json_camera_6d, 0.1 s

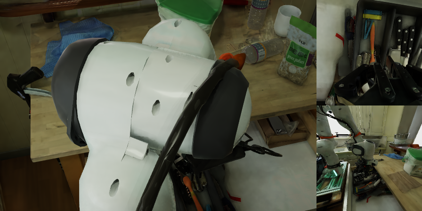R 103 194 1026, 1 74 67, -93 25 -26, 21. Camera 860, 0 -67 -74
{"arm": {"position": [0.103, 0.194, 1.026], "rotation": [0.361, 0.624, -0.693, -0.932, 0.246, -0.264], "gripper": 0.021}}

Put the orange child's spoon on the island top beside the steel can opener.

{"arm": {"position": [0.115, 0.236, 1.073], "rotation": [0.363, 0.648, -0.670, -0.932, 0.266, -0.247], "gripper": 0.027}}
